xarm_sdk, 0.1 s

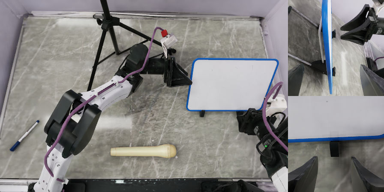R 269 -384 57, 78 -3 -63, -4 -100 -1, 43. L 401 -152 134, -1 -100 -1, -70 0 72, 76. Camera 141 8 738, 29 -1 -96, 0 -100 1
right.set_servo_cartesian([269.2, -384.5, 56.7, -179.3, -51.3, -3.1])
right.set_gripper_position(424)
left.set_servo_cartesian([400.7, -151.6, 133.9, 90.5, -44.3, -1.0])
left.set_gripper_position(746)

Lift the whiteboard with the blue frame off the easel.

right.set_servo_cartesian([250.1, -362.5, 80.4, -162.9, -49.7, -16.3])
right.set_gripper_position(490)
left.set_servo_cartesian([405.4, -181.0, 132.9, 90.9, -43.9, -0.4])
left.set_gripper_position(748)
